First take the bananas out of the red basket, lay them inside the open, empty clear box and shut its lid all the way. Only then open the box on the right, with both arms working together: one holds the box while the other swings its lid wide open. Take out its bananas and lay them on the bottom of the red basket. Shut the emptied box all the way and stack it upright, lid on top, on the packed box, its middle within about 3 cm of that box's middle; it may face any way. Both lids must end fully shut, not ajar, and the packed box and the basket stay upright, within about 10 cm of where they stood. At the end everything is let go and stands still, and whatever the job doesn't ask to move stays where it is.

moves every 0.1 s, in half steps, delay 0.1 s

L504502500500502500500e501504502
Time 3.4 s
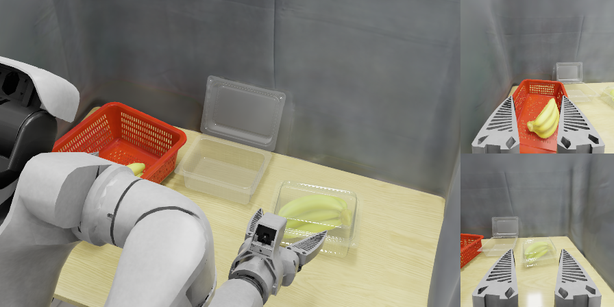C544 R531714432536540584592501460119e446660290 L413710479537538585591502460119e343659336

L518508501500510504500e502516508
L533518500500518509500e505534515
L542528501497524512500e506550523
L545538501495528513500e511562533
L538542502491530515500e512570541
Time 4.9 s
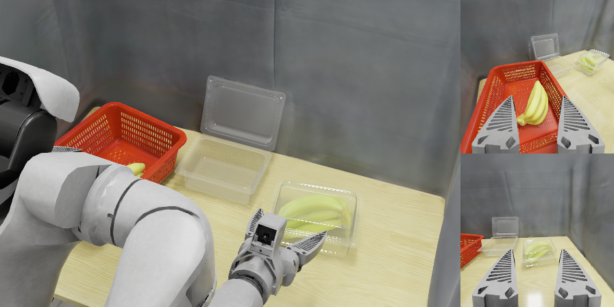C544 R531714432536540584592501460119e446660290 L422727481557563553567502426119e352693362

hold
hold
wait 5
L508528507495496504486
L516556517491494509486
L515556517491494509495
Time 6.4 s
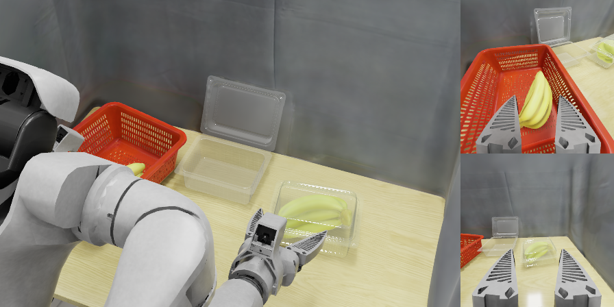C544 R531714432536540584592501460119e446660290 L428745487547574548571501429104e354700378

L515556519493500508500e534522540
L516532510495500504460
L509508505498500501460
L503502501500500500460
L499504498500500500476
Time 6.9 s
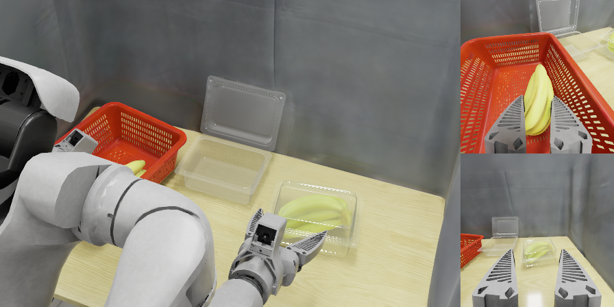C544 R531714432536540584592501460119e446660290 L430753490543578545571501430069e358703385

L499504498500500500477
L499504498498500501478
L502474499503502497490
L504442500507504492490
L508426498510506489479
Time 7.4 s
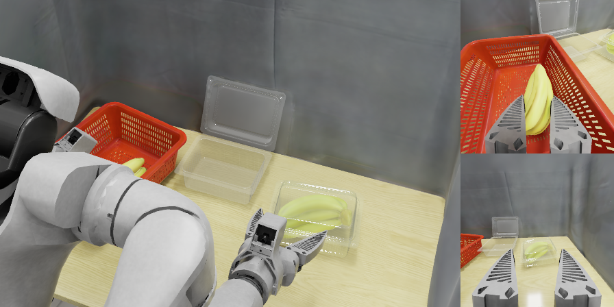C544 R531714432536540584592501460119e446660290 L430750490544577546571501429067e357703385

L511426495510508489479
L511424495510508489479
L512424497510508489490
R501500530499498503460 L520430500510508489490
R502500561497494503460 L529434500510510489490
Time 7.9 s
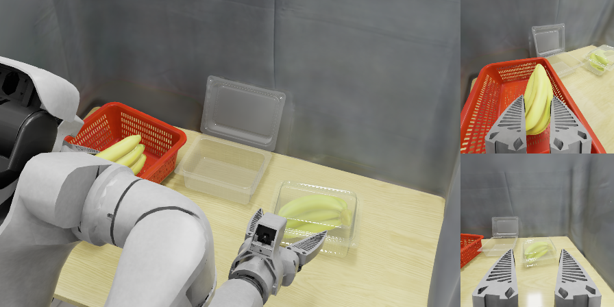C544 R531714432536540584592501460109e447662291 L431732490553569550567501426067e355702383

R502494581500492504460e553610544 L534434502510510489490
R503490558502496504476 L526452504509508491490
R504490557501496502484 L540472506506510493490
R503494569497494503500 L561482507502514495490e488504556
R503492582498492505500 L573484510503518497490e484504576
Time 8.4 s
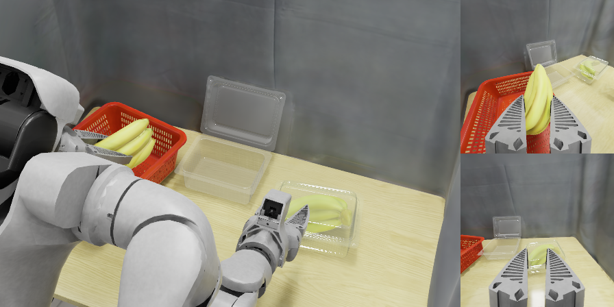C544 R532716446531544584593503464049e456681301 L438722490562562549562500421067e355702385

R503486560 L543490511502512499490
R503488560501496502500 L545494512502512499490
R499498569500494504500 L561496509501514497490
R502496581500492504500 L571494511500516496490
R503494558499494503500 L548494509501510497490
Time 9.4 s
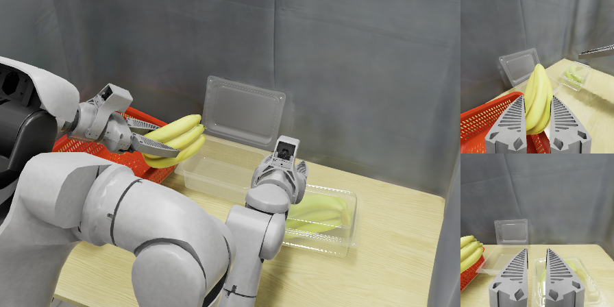C544 R532715478520549585596509473049e476707341 L465721495573559535543500410067e358704411

R501498565498494505500e545510574 L562494511503514497490
R513496576497494503500 L572490513503516497490
R505494555 L551490510503512497490
R500492557499494503500 L549490511503512497490
R498498567498492505500 L563494508501514497490e517488552
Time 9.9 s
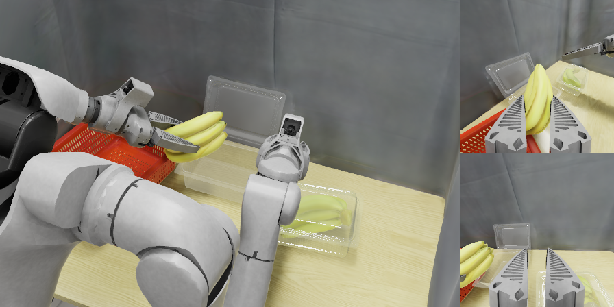C544 R533715492514551585596512476049e484709357 L477720498577557528534500406067e363703421

R499494580498492505500 L573490510503516497490e523486560
R501494555 L546490514504510498490
R507498554499496503500 L544498515502512499490
R501504565498494505500 L554510513500516500490
R499500575498492505500 L559512515502518499490
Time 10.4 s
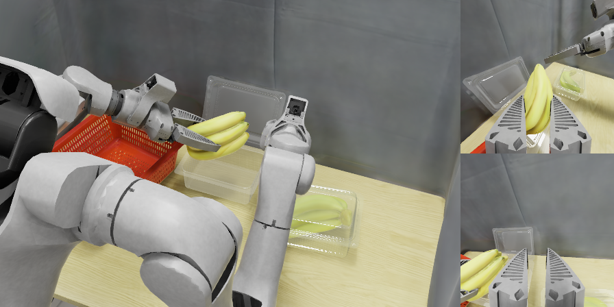C544 R533717507508554584597516481049e492707371 L490721500580556519523500403066e368701431

R500494557500494504500 L544504510502512499490
R501502546499496503500 L523512507500506504490e506480537
R499510540499496503500 L510522502500504509490e499478536
R499510536501496502500e526492514 L496528511499502512490
R500508529501496502500e528494507 L499524507500502509490
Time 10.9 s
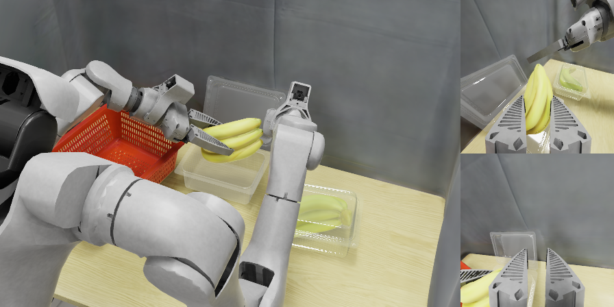C544 R533719519502555583597519485049e497704381 L497727502579560513516501401066e371697441

R506510522 L502518504499502507490
R505506520 L501514502
R501504517500498500500 L500510504499502503490
R501502513 L501512502500502504490
R501502513500498500500 L503508501
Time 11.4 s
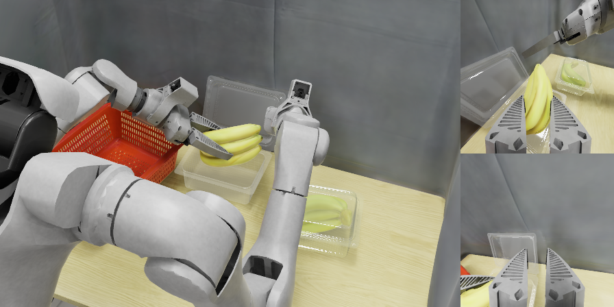C544 R533722524501555583597520486049e500702382 L496731503576564512515501401066e372694444

R500502513e521494503 L502506499499502503490
R501502513499498503500e523494503 L500508500e498490514
R506502508 L501506502499500503490
R505498506 L501504502
R502496504
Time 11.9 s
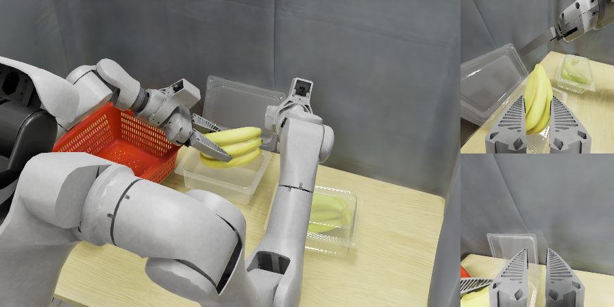C544 R533723526499556583597521487049e503701384 L496733504574566511514501401066e372693446

R501496502
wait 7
R498512519494498501491 L496518500501504506490
R498524538487496501491 L494536501499506512490
R498528547483496501495 L490542507500506515490
R498524549483498501500 L492542510500506515490
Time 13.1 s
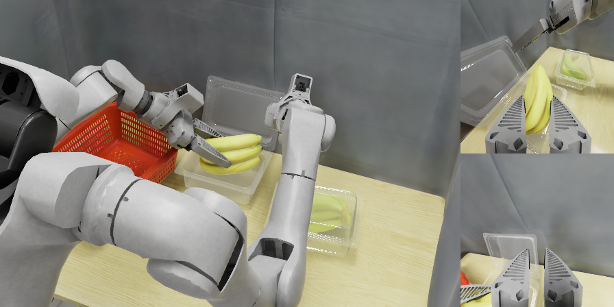C544 R532726530497561580597521488039e505698389 L496738503571570509511501401066e373691449

R497512532492498502500 L491540509500506515490
R499500512e518488510 L490540511500506515490
Re520498495 L492540510501506513490
R508502498 L492540510501506513490
R506502499499500498469 L494522507502504508520e507482521
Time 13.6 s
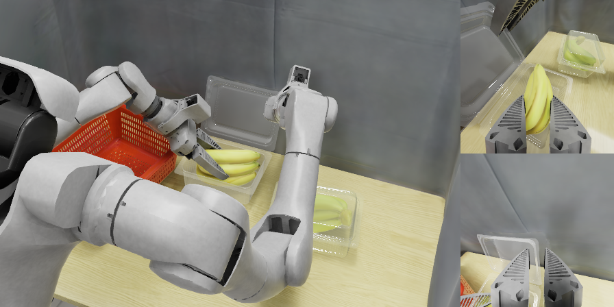C544 R532729535495564576597521488039e508694396 L495749504561579504506501400066e377687455

R500502500499500498469 L499502507502502504520e501488513
R498500501498500501487 L497496508503500501517
R498500501498500501495 L497500503
R498500501500500500495
R500500500500500500494
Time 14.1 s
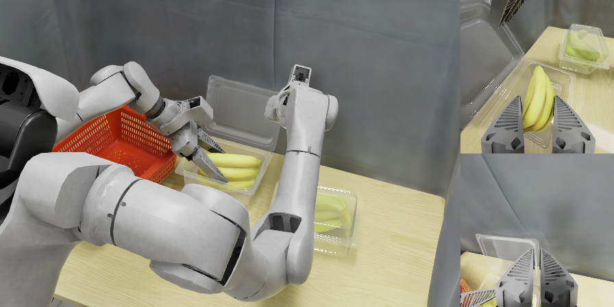C544 R532729536496565576597521488015e509693396 L495751504559580504505501400084e378685456

hold
L493470499500490491500
L485440500501482484500
L486452493502484486500
Re516500492 L483456486501484484500
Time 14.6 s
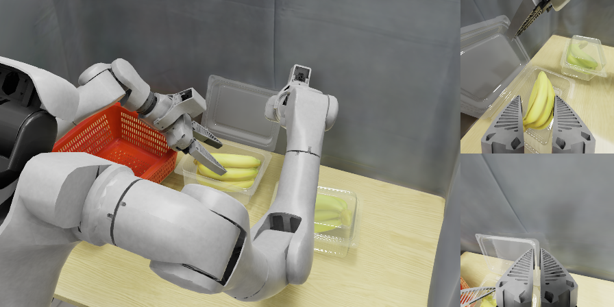C544 R532729536496565576597521488015e509693396 L493743506564576511513503401084e374689452

Re520500491 L477444488500480480500
R511500499 L483460486500484485500
R500492491511500495504 L473470479502486486500
R496486482523500492500 L457462478505484482500
R493498475521500493490 L458470475503486483500
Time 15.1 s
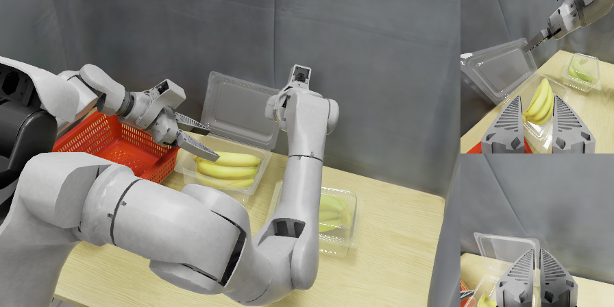C544 R533726535497561579597519489014e511695392 L486731505572565524529503404084e366696438

R488508470517500494490 L457476469504488485500
R487504471521500493504e507532409 L447472471507486481500
R486504469521498493500e507526409 L446474470507488481500
R489508467519500493500 L447476467505488482500
R488508468521500493500 L445472470507486481500
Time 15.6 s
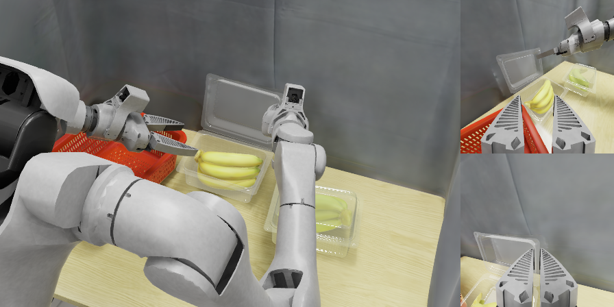C544 R532722530502544590599513492014e510703372 L472723500577553537541503409084e357702413

R484508470519500493500 L445472472507486481500
R486510469519500493500 L445474472507486481500
R485508472518498496500 L449474475506486484500
R486512474514498498500 L456478476505488487500
R492514477513500499500 L466480483503490488500e509486419
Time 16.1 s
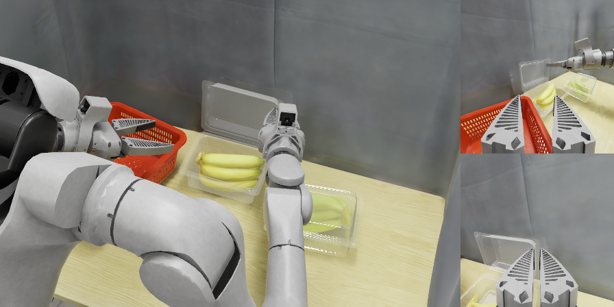C544 R530720525504527596600506494014e506707356 L458716495578539549553502415084e352701386

R491514476516502497500 L482488490503494492500e510492454
R491514471520502495500 L496494495
R491514471519500498500
R495512480512500501500 L501496502
R498512486510502502500 L501496502
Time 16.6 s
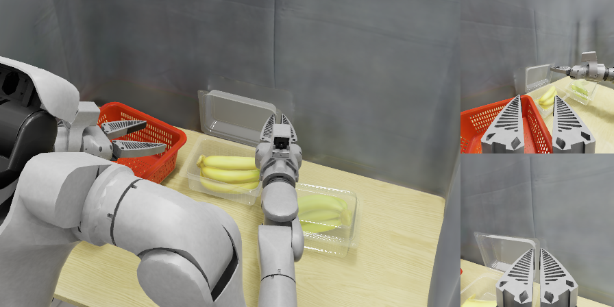C544 R529720520504511599600500495014e502708348 L454715493578535552556501417084e353700377

R498510486509502500500 L501496502
R497510484509502500500
R500508485510502502500
R500510485510502502500
R501510484510502502500
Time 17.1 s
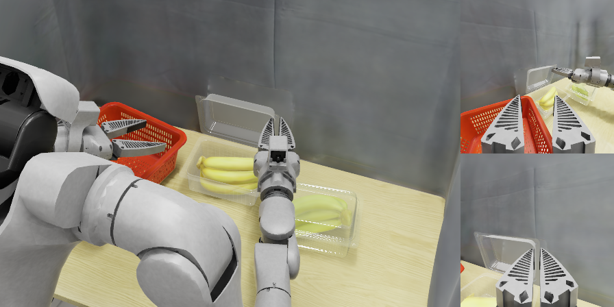C544 R527720517505503600600497496014e500708346 L454714493578535553556501417084e353700377

R503508488508502503500
R506508493502502504525
R505506496500502504525
R507504497500502504516
R507504497
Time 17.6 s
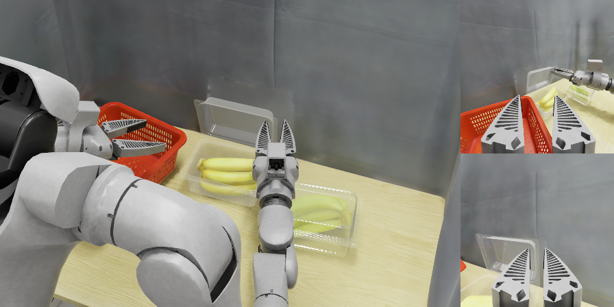C544 R527720515504499600600496496036e499708346 L455714493578535553556501417084e353700377

R507504497
R507504497
R505502497
R504502498
hold
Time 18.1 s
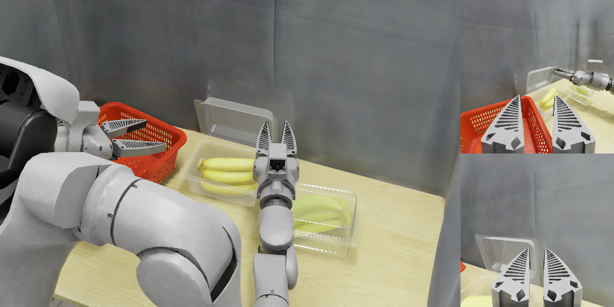C544 R527721515505499600600498495037e499708345 L455714493578535553556501417084e353700377

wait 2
R499498470500502504500
R497492440499502507500
R496492425497502508500
R497500451496502506500
R477462484495504518489
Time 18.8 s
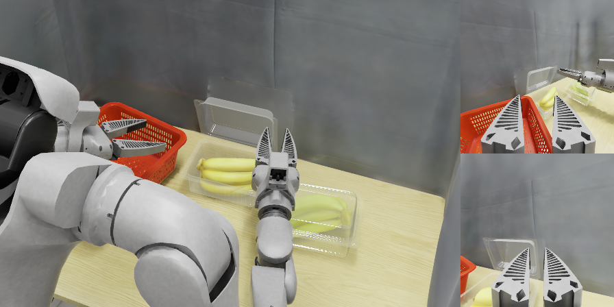C544 R527719505506499600600503494037e498707337 L455714493578535553556501417084e353700377

R462416504492508530489
R452406520493510536495
R456422529491510537500e448512535
R464452552493510536500
R477470570494508536500
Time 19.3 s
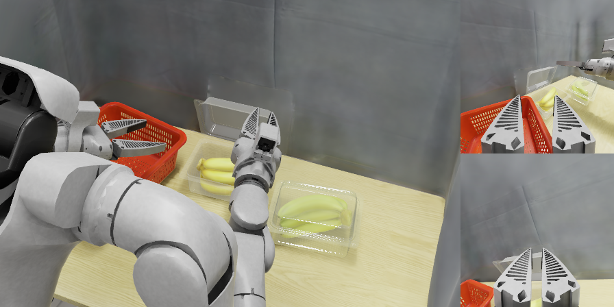C544 R519705508513510599595529485025e491707336 L455714493578535553556501417084e353700377

R485484558498506525500
R487484559497506523500
R485492568494508529500
R487486559496506524500
R489494558497506523500
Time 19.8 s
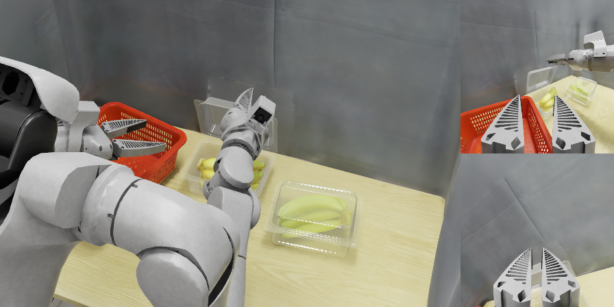C544 R516705522516519597583550476025e481709355 L455714493578535553556501417084e353700377

R492510565495508528500
R493508562496506526500
R497510561496506526500
R499520564495508528500
R496516553496506524500
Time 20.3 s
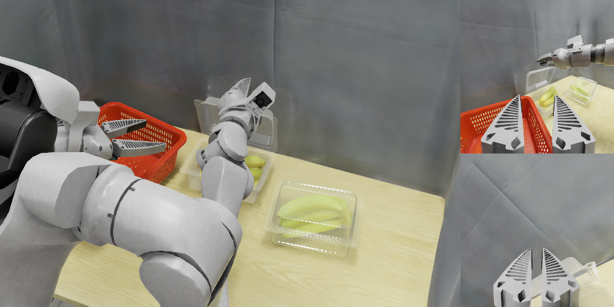C544 R514710536517527595569566469025e474706371 L455714493578535553556501417084e353700377

R487500501498506519500
R477496455499506516500e485508463
R471504443498504514500e491514447
R478510438497504512500
R476508434497504512500
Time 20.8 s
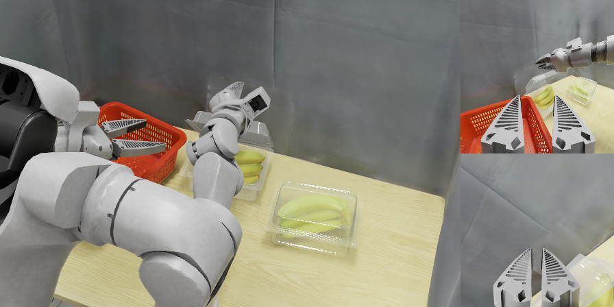C544 R509713532516532593556575464025e469705370 L455714493578535553556501417084e353700377

R472508440497504512500
R471518441495506522500
R472526438493508532500e475498454
R484520457496506524500e496502467
R492524459497506521500
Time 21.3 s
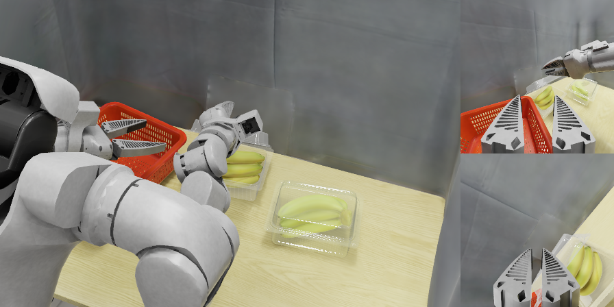C544 R503717517514539591539582458025e462704359 L455714493578535553556501417084e353700377

R486534451494508529500
R493526461495508522500
R493532466496508524500
R492544458493510532500e493498470
R495536465494508525500e507504472
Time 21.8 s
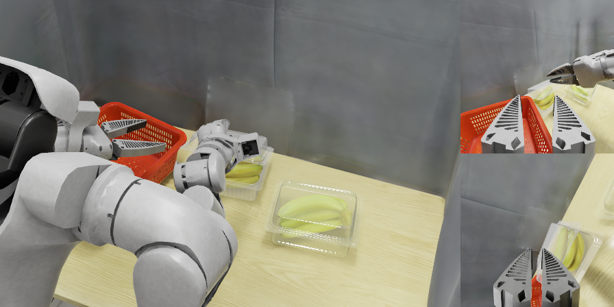C544 R499726508509546588518586453025e458703353 L455714493578535553556501417084e353700377

R499536474495508518500
R496538478496506520500
R496542478496506520500
R502526486496504511500e513506485
R499520489499504507500e522508481
